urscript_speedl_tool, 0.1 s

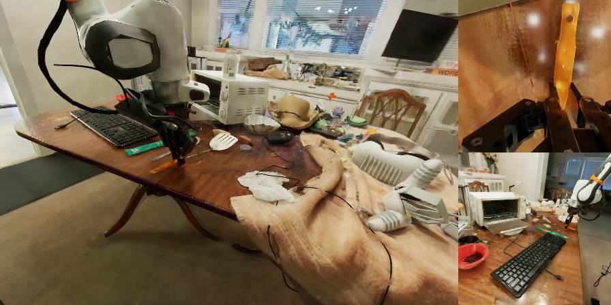R -115 271 465, 5 99 9, -80 -1 60, 16. Camera 294, 4 45 89, 100 -9 0

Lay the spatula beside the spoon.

speedl(in_tool([-0.006, -0.002, -0.009, 0.00, 0.00, 0.00]), a=5)
rq_move(254)
